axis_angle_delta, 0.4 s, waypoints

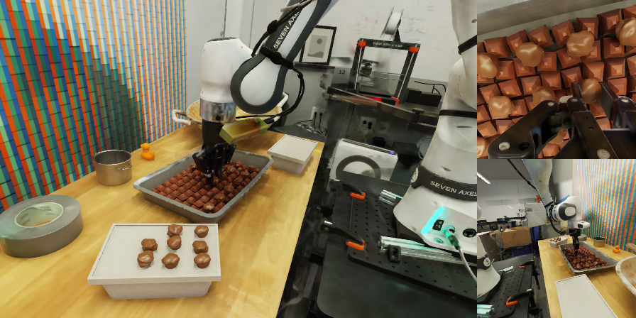R 517 120 46, 0 0 -100, 25 97 0, 21. Camera 213 680 414, 35 -83 -43, -90 -43 9

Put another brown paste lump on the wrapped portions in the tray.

position: 0.0 0.0 0.0; rotation: 0.74 0.01 -0.67 0.3; gripper: 3.7
